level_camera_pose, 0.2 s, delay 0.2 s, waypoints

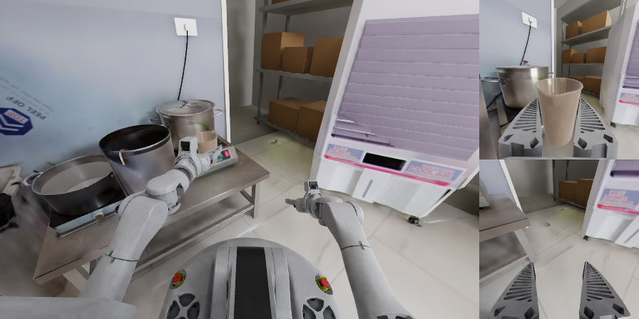R 294 639 620, 5 65 75, 100 -2 -5, 118. L -132 353 651, 17 13 98, 99 -1 -17, 98. Base. Camera 615, 0 54 84, 100 0 0
R574660405505565575600498495118 L467588413517513598599499483098 B500500500

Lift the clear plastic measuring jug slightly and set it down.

L467623413517515597598500482059 B500500501
